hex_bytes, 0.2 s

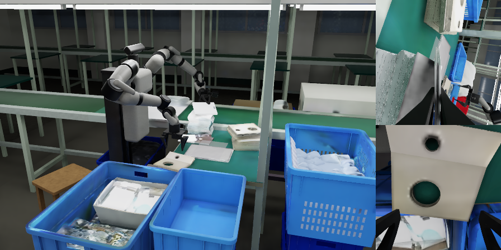R -70 706 1589, -1 100 -2, 93 0 -36, 89. L 140 635 2160, 33 43 -84, 15 -90 -41, 6. Camera 812, 0 34 94, 100 0 0

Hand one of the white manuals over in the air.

800800800800800800030807780818803807807C63
